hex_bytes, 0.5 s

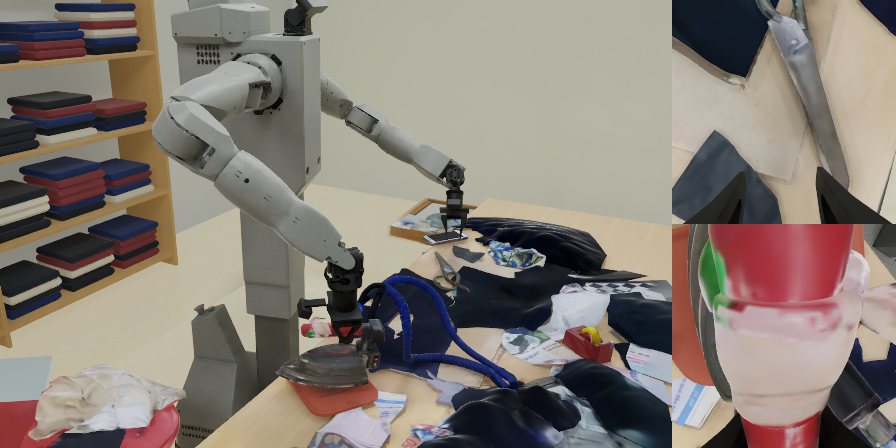R 17 738 1281, -2 97 23, -16 -23 96, 32. L 411 787 2048, -7 84 -54, -98 4 20, 43. Base. Camera 881, 0 34 94, 100 0 0

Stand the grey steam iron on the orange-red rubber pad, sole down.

7087E48A97ED7B37E546570A59A6E66555B8B2499B8008007FD
